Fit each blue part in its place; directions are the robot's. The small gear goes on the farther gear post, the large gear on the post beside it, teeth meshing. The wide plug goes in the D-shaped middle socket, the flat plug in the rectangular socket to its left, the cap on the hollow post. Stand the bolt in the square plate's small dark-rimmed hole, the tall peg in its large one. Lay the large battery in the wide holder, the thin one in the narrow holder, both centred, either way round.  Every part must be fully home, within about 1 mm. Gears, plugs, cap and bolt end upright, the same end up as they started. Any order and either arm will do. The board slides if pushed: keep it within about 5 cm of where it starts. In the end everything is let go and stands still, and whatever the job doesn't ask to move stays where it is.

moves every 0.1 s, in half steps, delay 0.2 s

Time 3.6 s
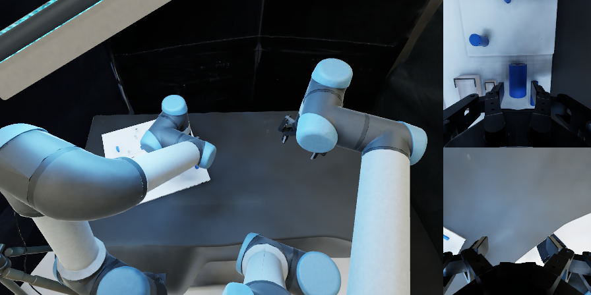C558 R556674360499600501579501439085 L461735394500600500594500533042

hold
hold
hold
hold
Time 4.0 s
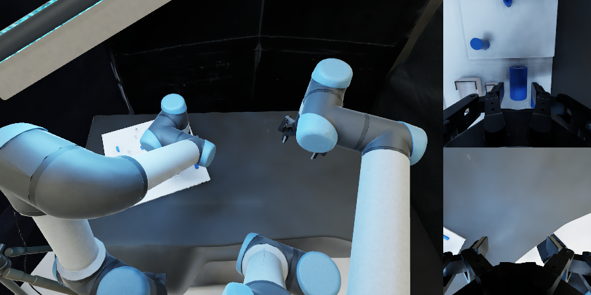C558 R556674360499600501579501439085 L460735394500600500594500533042

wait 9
L502508500
L502516502
L502528502
L500540500
L500542500
L500540498
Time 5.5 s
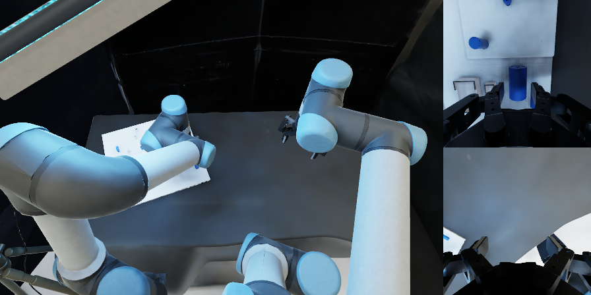C558 R556674360499600501579501439085 L461736394500600500594500533042

L498530498
L498520498
L498514498
L498510498
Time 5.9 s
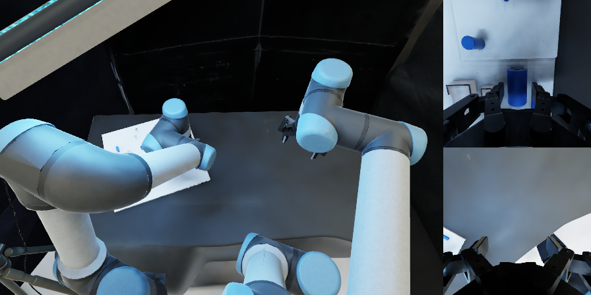C558 R556674360499600501579501439085 L461740395500600500594499533042

L498508498
L498508498
L498506498
L498504498
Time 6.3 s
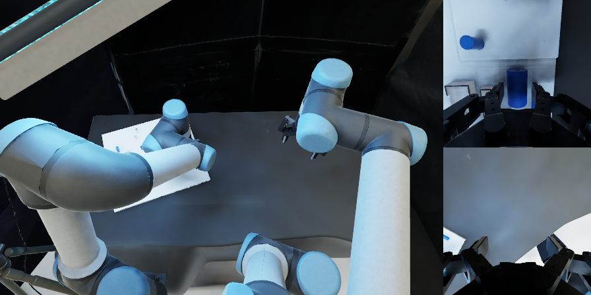C558 R556674360499600501579501439085 L461741395500600500594500533042

hold
hold
hold
hold
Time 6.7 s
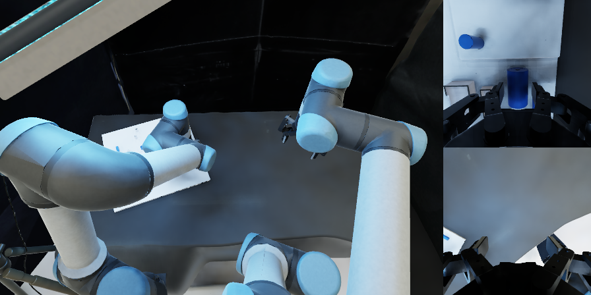C558 R556674360499600501579501439085 L461742394500600500594500533042

L500500500500500500460
L500500500500500500460
L500500500500500500460
hold
L500500500500500500468
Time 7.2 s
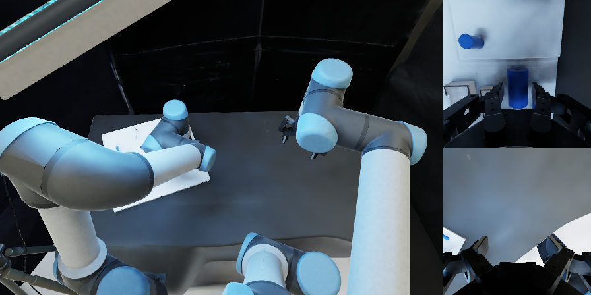C558 R556674360499600501579501439085 L461742394500600500594500533037

L500500500500500500470
L500482500500500500470
L500462500500500500470
L487448491
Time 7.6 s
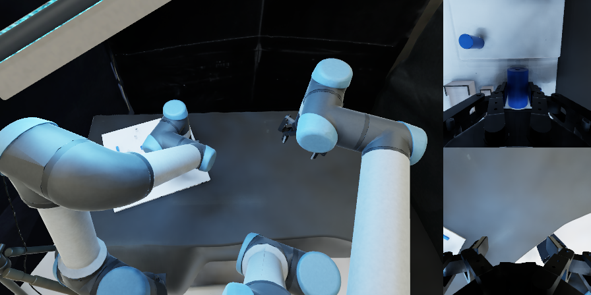C558 R556674360499600501579501439085 L461742394500600500594500533030

L474436483
L436446457496498498490
L401460431494496497490
L386476419492496497490
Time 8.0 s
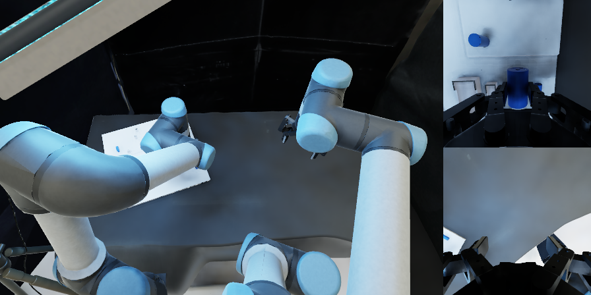C558 R556674360499600501579501439085 L459737393500600499594500533030

L381488414492496495490
L407504431494498497490
L433516450
L461516472
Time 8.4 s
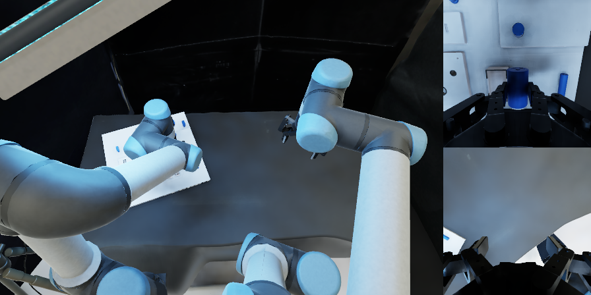C558 R556674360499600501579501439085 L447734384501600496594500535030

L479512486
L489506495
L494502497
hold
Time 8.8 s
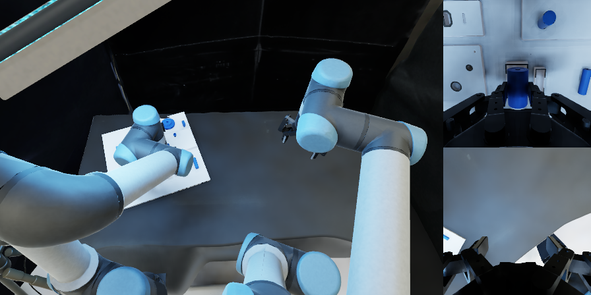C558 R556674360499600501579501439085 L441736380501600495594501535030

hold
hold
hold
hold
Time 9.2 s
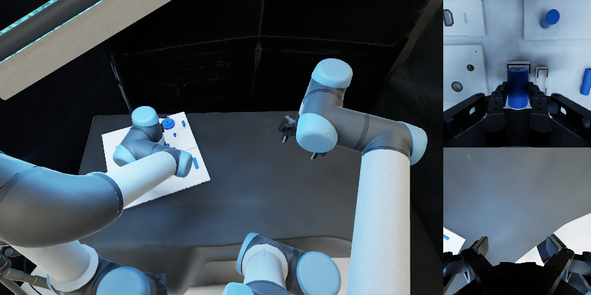C558 R556674360499600501579501439085 L440736379502600495594500535030

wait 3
L502500500
L504502500
L504504500
L504504502
L502506502
L502506502
L502506504
L500506504
L500506504
L500506504
L500506504
L500508502502500500490
L502508502504500500490
L502510500508500503490
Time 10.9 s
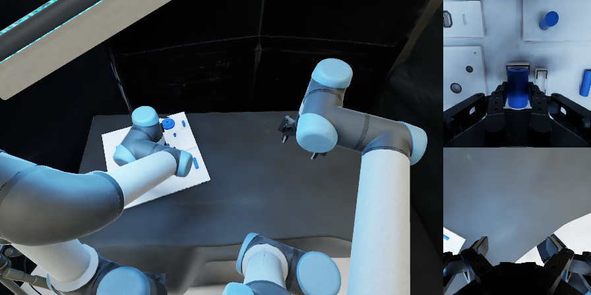C558 R556674360499600501579501439085 L441737380502600495594500535030

L500510498506500503490
L500510498506500503490
L500510498
L500510498
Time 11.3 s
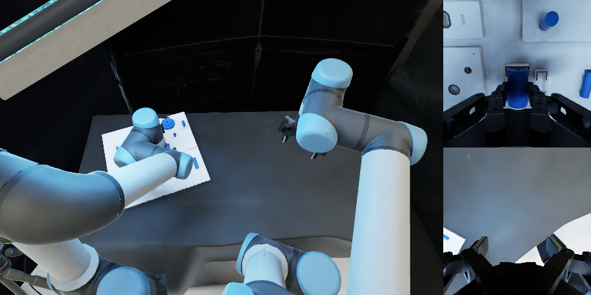C558 R556674360499600501579501439085 L441738380501600497594500535030

L500508498504500502490
L500510498
L500510498
L500510500
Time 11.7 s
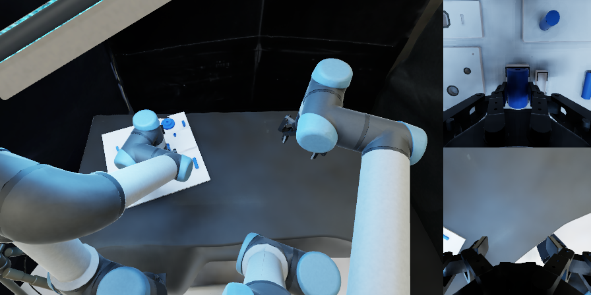C558 R556674360499600501579501439085 L441739380501600499594500535030

L500510500
L500510500
L500510500
L500510498
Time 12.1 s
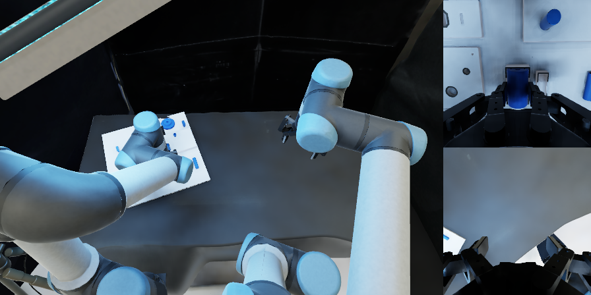C558 R556674360499600501579501439085 L441740380501600499594500535030

L502508498
L502506498
L502504498
hold
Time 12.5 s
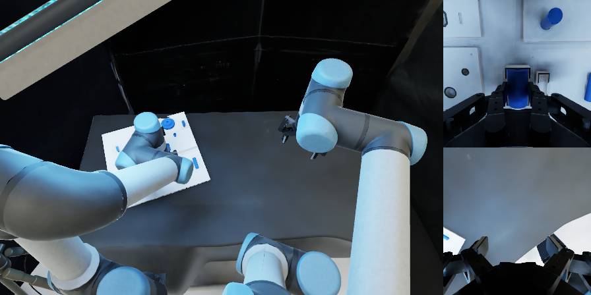C558 R556674360499600501579501439085 L441741380500600500594500535030

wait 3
L500500496
hold
hold
L500498500500500500514
L500498500500500500509
L500498500500500500509
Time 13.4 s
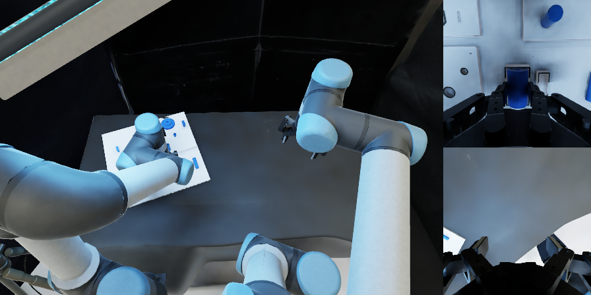C558 R556674360499600501579501439085 L441741380500600500594500535030

L500498500500500500509
L500480500500500500507
L500462500
L508440505
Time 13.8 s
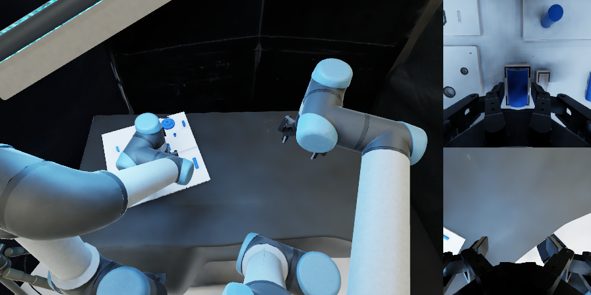C558 R556674360499600501579501439085 L441741380500600499594500535040

L517424508
L560440523
L599462535
L639486550502504500488
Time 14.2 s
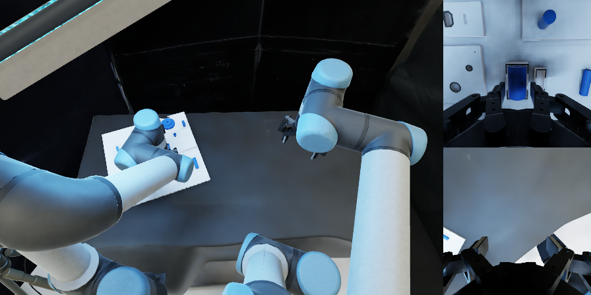C558 R556674360499600501579501439085 L442735380500600499594500535038

L669502559502504500488
L659524556502504500488
L642538548
L599546533
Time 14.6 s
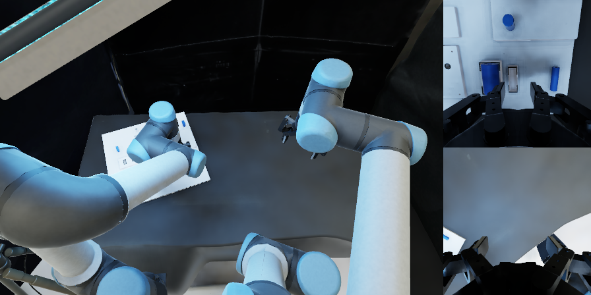C558 R556674360499600501579501439085 L456732385500600500594500534034

L564550523
L535538514
L517526508
L509516507
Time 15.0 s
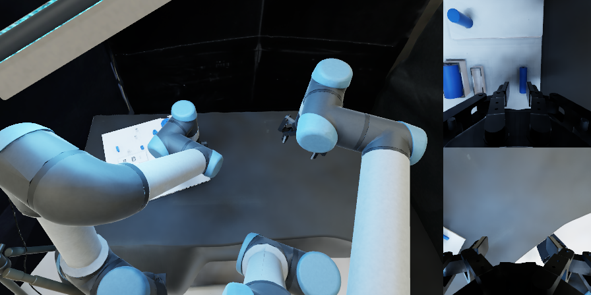C558 R556674360499600501579501439085 L469737389500600500594500533026

L506510505
L504506504
L502504504
L502502504
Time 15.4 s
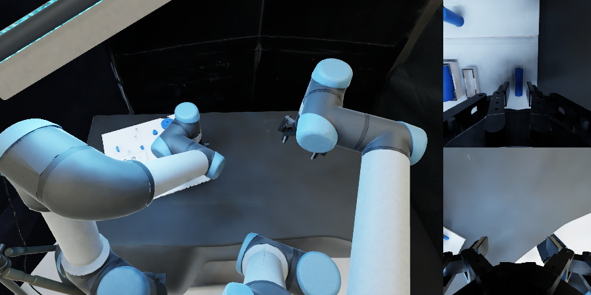C558 R556674360499600501579501439085 L471739389500600500594500533026

hold
hold
hold
hold
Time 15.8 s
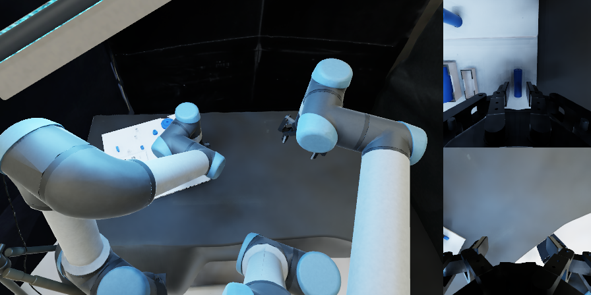C558 R556674360499600501579501439085 L471740390500600500594500533026

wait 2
L498510500
L498520500
L498526500
L498532500
L496526500
L496518498
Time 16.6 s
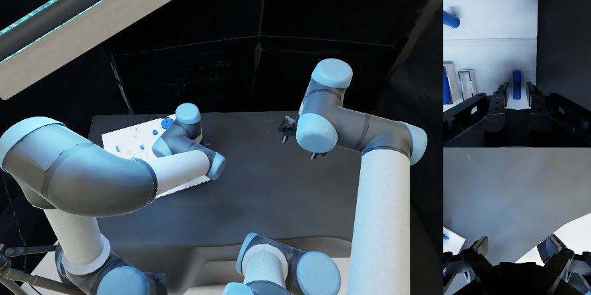C558 R556674360499600501579501439085 L471741390500600501594500533026

L496512498
L496508498
L496506498
L496504498
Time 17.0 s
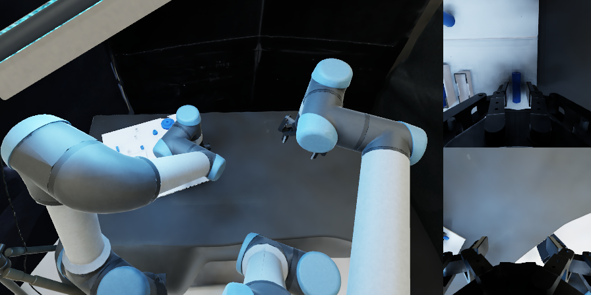C558 R556674360499600501579501439085 L471743390500600501594500533026

L496502498
L496502498
hold
hold
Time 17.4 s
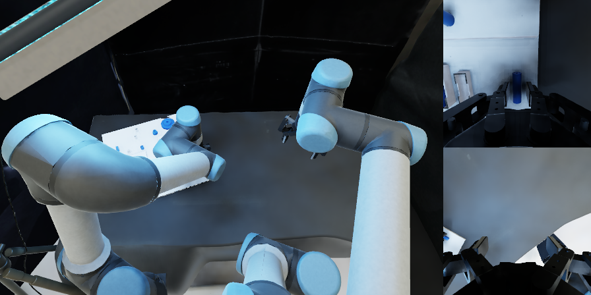C558 R556674360499600501579501439085 L471744390500600500594500533026

hold
hold
L502498500500498500473
L502498500500498500473
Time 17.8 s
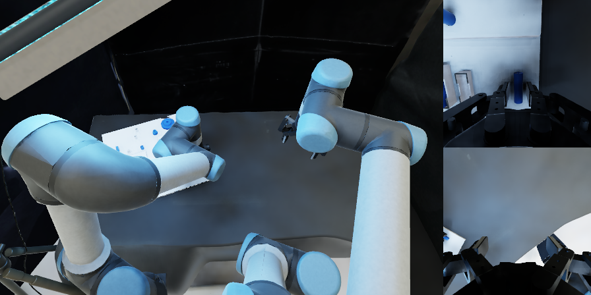C558 R556674360499600501579501439085 L471744390500600500594500533026

L502498500500498500473
hold
L502498500500500500484
L502498500500500500487
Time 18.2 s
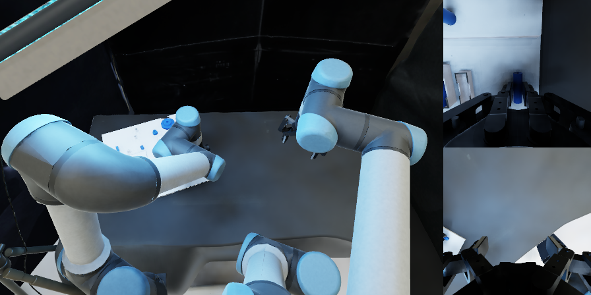C558 R556674360499600501579501439085 L471744390500600500594500534015

L502482500500500500487
L502468500500500500487
L498442500
L494420499
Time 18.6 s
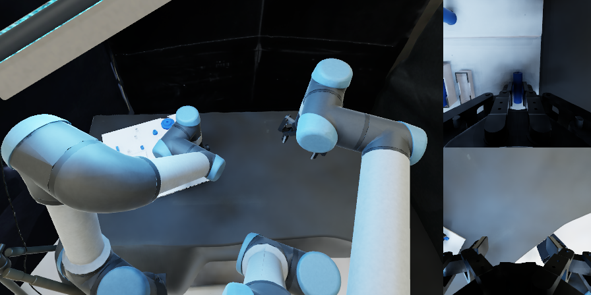C558 R556674360499600501579501439085 L471744390500600500594500534013

L461428486496500498490
L432442474494500497490
L401462463492500495490
L380478455490498495490
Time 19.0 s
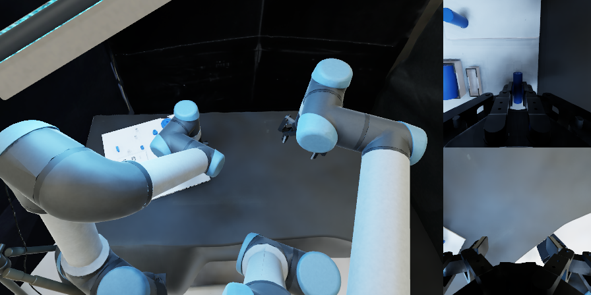C558 R556674360499600501579501439085 L469736389500600499594501534013

L390500458492498497490
L407516464494498497490
L436530475
L462540484
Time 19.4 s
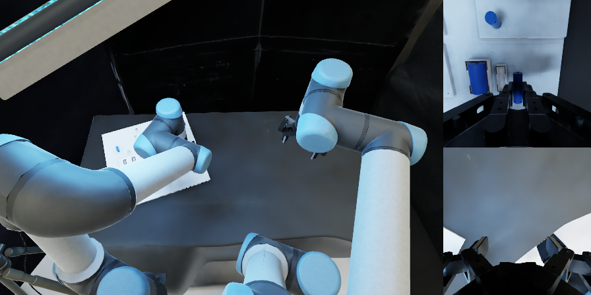C558 R556674360499600501579501439085 L457733385501600496594500535013

L479540492
L489540495
L494530497
L496522498
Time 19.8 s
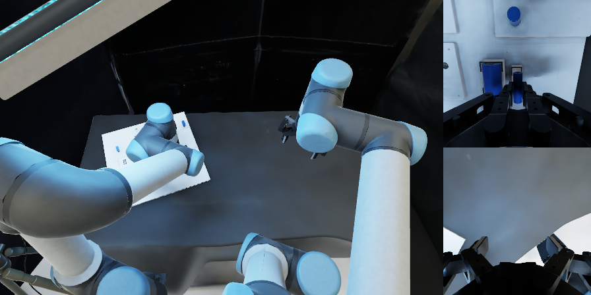C558 R556674360499600501579501439085 L451737383502600495594500535013

L496514498
L496508498
L496506498
L498504498
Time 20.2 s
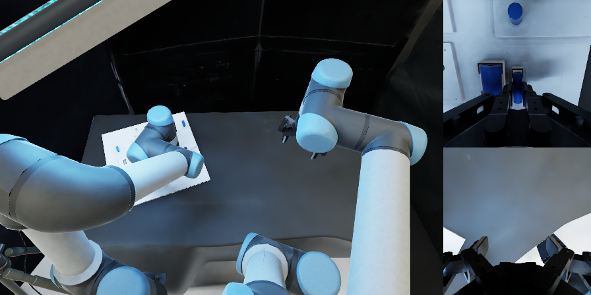C558 R556674360499600501579501439085 L451739382502600495594500535013

L498504498
hold
hold
hold
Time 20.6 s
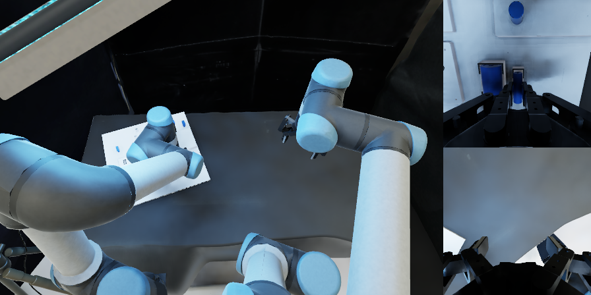C558 R556674360499600501579501439085 L451740382502600495594500535013

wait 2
L502500502
L502502502
L502504502
L502504502
L502504504
L500502504
L499502506
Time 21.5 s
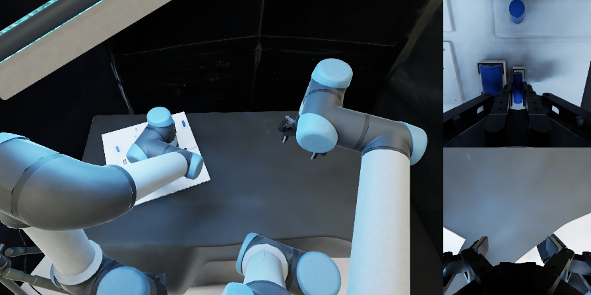C558 R556674360499600501579501439085 L451741382502600495594500535013

L499502506
L499502506
L499502506
L499502506502502500490
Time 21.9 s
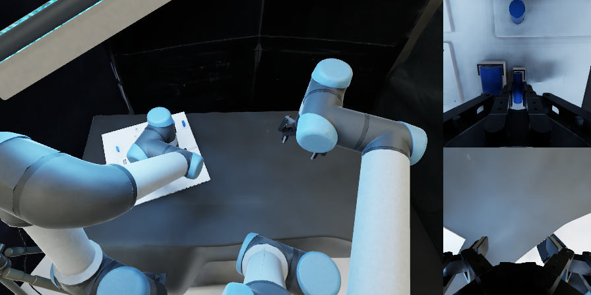C558 R556674360499600501579501439085 L451741382502600495594500535013

L502502504504502500490
L502502504508500503490
L502502502510500503490
L502502500510500505490
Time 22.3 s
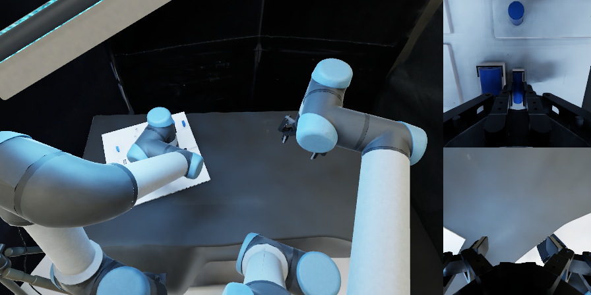C558 R556674360499600501579501439085 L451741383502600495594500535013

L502502500510500505490
L502502500508500503490
hold
L500500500500500500490
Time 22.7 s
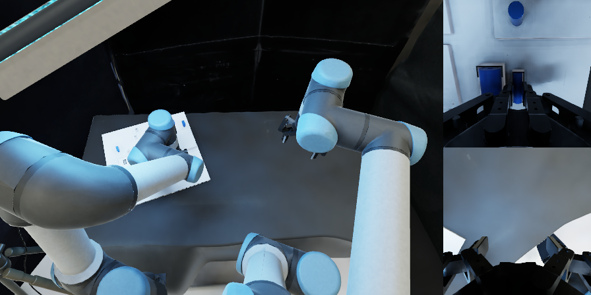C558 R556674360499600501579501439085 L451742383500600499594500535013

hold
hold
hold
hold
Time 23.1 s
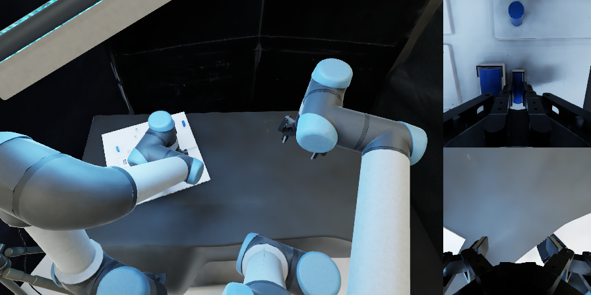C558 R556674360499600501579501439085 L451742383500600500594500535013

L500500500500500500514
L500500500500500500505
L500500500500500500505
L500500500500500500505
